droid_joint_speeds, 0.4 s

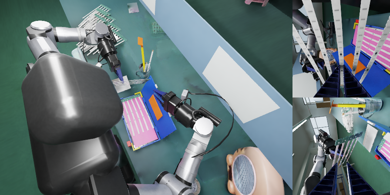R joints -49 -31 27 -84 -117 74 -67, 335 82 319, -21 95 -22, -4 -23 -97, 24. L joints 21 79 10 -106 146 77 -82, 217 236 284, -5 -91 -41, -8 41 -91, 9. Camera 142 -192 969, 19 37 -91, 89 -46 0

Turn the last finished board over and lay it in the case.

[0.22, 0.08, -0.14, 0.14, -0.22, 0.13, -0.33, 0.75, -0.34, -0.11, -0.27, -0.07, 0.16, -0.05, -0.17, 1.00]
